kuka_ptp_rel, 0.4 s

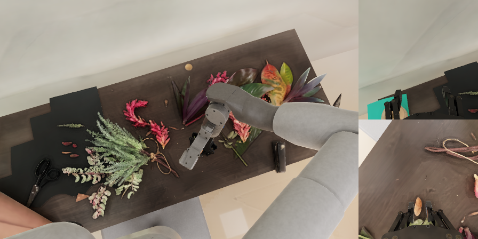R joints 62 61 -107 -94 -5 -12 51, 257 -248 35, -22 25 -94, 74 67 0, 21. L joints 7 25 -19 -116 -9 56 -32, 475 338 249, 81 -19 -56, -25 -97 -3, 72. Camera 115 -140 1018, 26 -8 -96, -28 -96 0

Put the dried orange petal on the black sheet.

R: PTP_REL {A1 -1.69, A2 -2.28, A3 -0.67, A4 3.41, A5 -1.12, A6 -2.15, A7 -1.98}
R: GRIP(20.1)
